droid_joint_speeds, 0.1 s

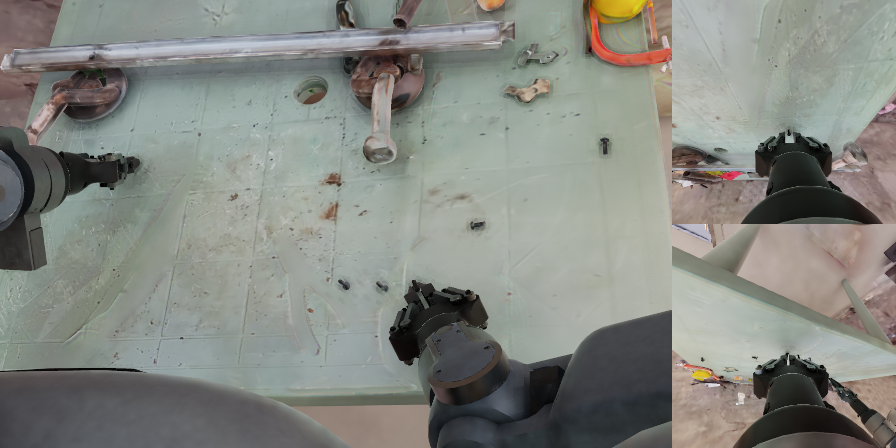R joints -8 47 -83 113 -108 -6 -54, 405 -39 18, 71 32 -62, -43 90 -2, 6. L joints 10 -32 49 -83 91 -20 21, 607 336 11, 63 -7 -77, 11 99 0, 19. Camera -18 -192 852, 51 24 -83, 7 -97 -24

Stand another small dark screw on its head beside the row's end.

[-0.01, 0.00, 0.00, -0.01, -0.02, -0.02, 0.01, 0.99, 0.04, 0.05, 0.00, -0.07, 0.00, 0.03, 0.02, 0.86]
